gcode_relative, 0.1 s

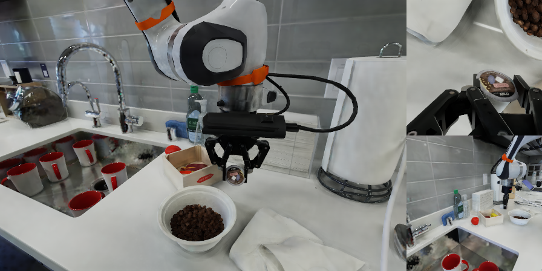R 435 -229 74, 0 1 -100, -29 96 1, 43. Camera 54 -351 353, 81 43 -40, 46 -89 -3

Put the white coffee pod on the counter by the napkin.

G91 G1 X0.1 Y-0.2 Z-6.7 A0.0 B0.2 C-0.1 S3.2
